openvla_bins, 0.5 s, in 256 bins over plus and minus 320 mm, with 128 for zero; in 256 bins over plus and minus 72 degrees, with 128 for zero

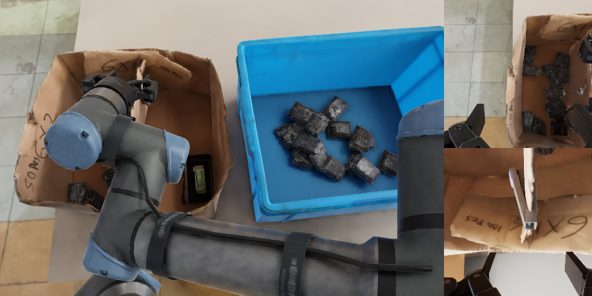R -203 -157 695, 1 -49 87, -99 -12 -6, 70. L -377 -58 452, -10 -11 99, 99 -6 9, 88. Camera 836, 4 -38 -92

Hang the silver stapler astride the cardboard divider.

128 128 125 128 128 128 202 128 128 128 128 128 128 255
